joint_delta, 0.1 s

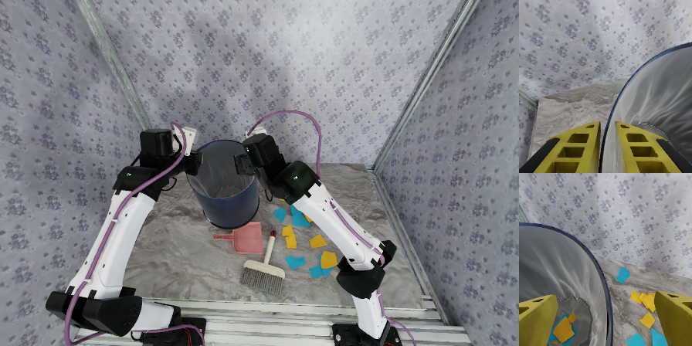R joints 50 118 142 -52 29 12, 408 52 397, 87 28 -41, 31 -95 3, 79. L joints -8 84 100 -44 4 8, 421 244 385, 86 -17 -48, -24 -97 -10, 9. Camera -65 9 831, 68 4 -73, 4 -100 -2

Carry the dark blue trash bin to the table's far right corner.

R490506471536487487501 L498494495509506503491
